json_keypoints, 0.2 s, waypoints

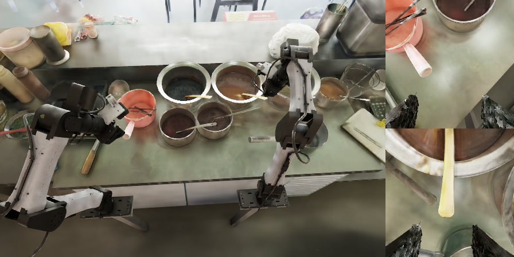R 392 -380 232, 22 6 -97, 61 -79 8, 45. L 200 222 305, 37 -32 -87, -75 -65 -8, 56. Camera -193 -22 959, 50 -3 -87, -6 -100 0
{"right": {"points": [366.4, -387.8, 348.8, 372.5, -354.5, 229.1, 412.4, -405.7, 234.7]}, "left": {"points": [156.0, 260.5, 410.2, 171.7, 197.6, 302.3, 228.7, 247.0, 308.4]}}

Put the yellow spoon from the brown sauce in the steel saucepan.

{"right": {"points": [367.7, -388.1, 343.8, 374.2, -352.8, 224.6, 414.3, -405.2, 229.6]}, "left": {"points": [156.1, 260.3, 410.4, 171.9, 197.5, 302.5, 228.8, 246.8, 308.6]}}
